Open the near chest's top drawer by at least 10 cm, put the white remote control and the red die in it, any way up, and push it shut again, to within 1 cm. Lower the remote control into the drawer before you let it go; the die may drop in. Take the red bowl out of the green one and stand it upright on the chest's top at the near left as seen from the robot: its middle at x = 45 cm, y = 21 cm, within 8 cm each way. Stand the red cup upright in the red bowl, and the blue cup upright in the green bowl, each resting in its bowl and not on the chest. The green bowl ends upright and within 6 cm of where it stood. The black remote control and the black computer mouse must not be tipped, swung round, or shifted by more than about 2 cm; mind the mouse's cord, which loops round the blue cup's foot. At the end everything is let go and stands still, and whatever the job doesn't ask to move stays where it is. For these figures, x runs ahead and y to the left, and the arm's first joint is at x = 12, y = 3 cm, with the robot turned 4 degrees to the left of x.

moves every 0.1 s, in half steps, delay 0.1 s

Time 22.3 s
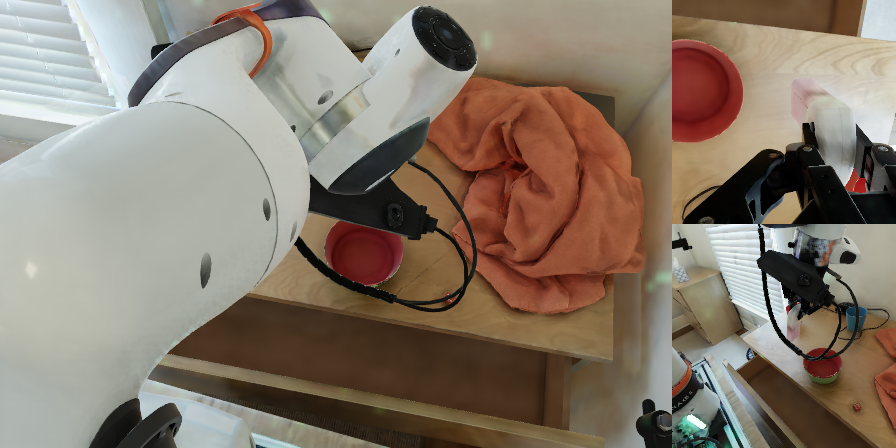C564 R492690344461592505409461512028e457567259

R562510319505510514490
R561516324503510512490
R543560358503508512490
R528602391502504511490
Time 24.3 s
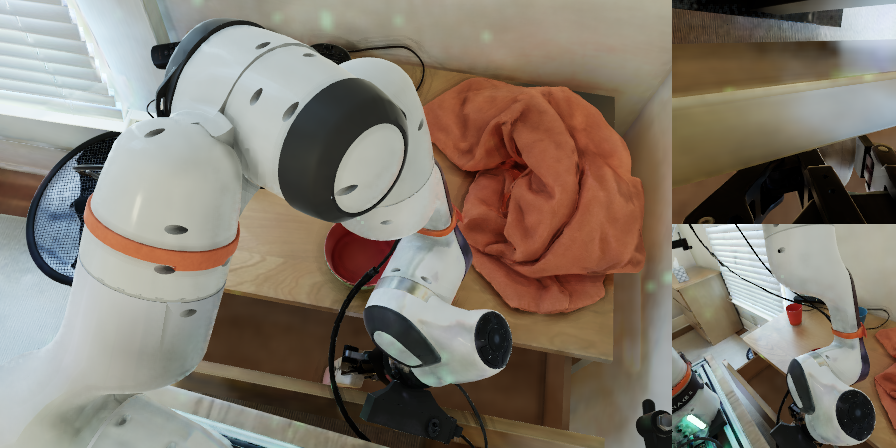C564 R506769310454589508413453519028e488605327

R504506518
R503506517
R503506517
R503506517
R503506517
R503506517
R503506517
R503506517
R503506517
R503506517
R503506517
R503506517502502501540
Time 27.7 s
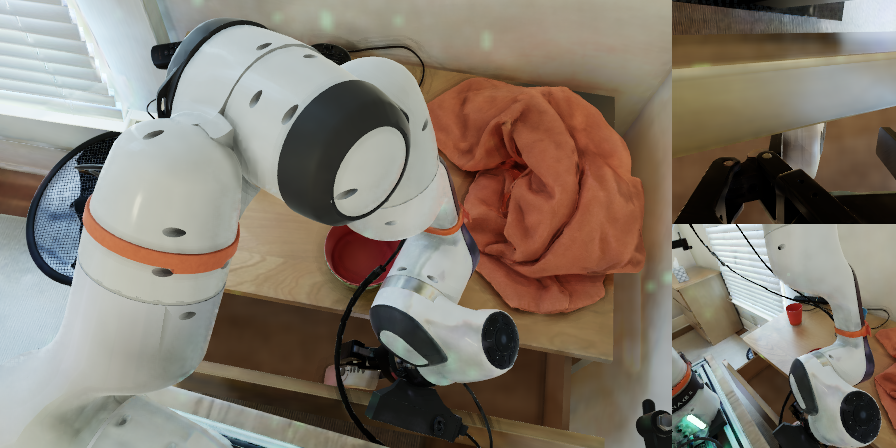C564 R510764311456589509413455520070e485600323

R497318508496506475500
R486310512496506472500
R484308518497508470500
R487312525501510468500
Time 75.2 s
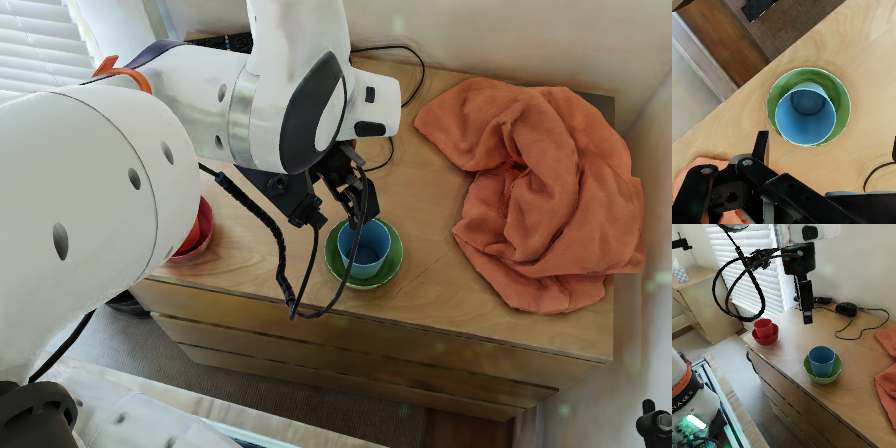C564 R500688347511599487438517577088e447567260

hold
hold
hold
hold
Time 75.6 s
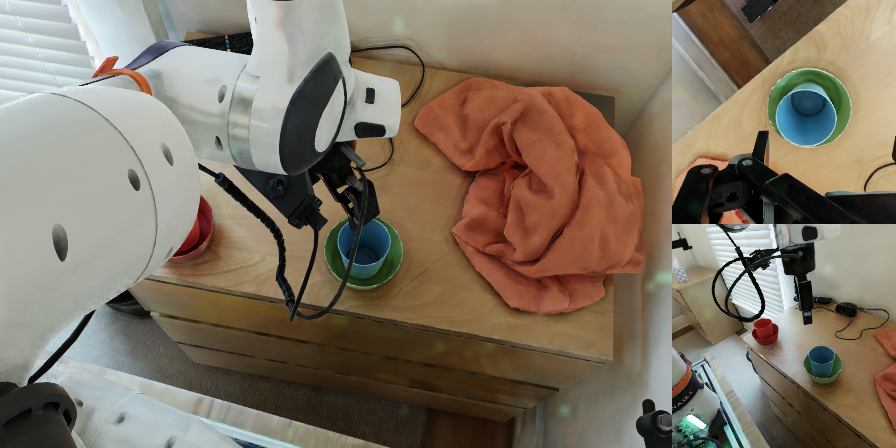C564 R499688347511599487438517577088e447567260

hold
hold
hold
hold
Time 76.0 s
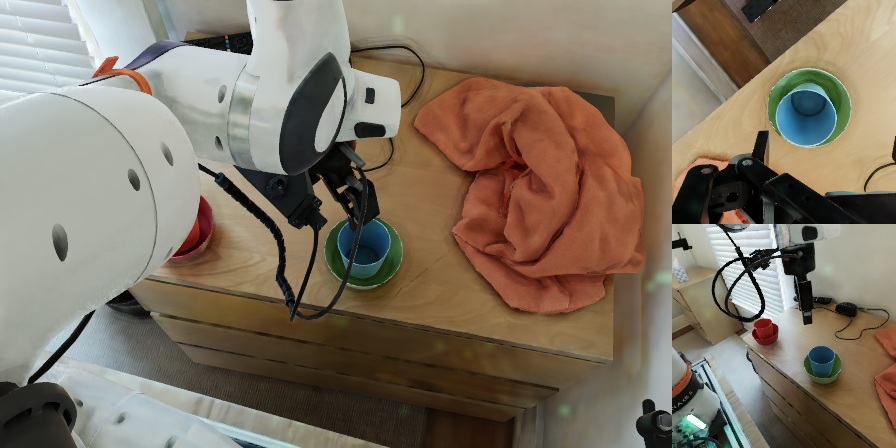C564 R499688347511599487438517577088e447567260

hold
hold
hold
hold
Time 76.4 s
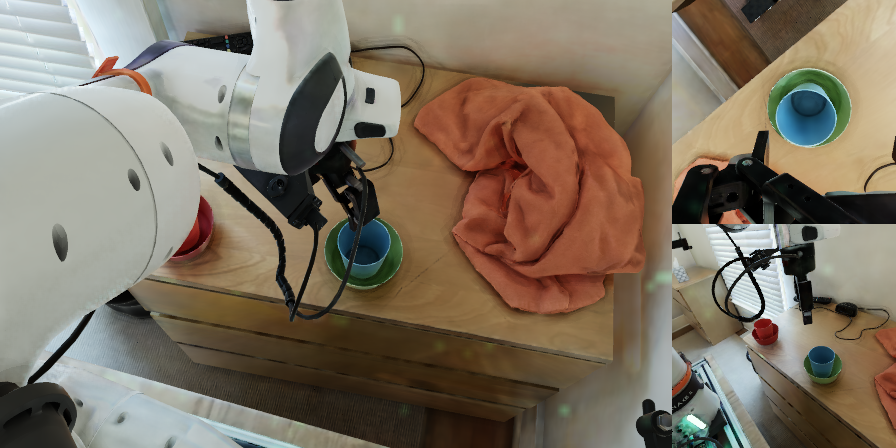C564 R499688347511599487438517577088e447567260

done
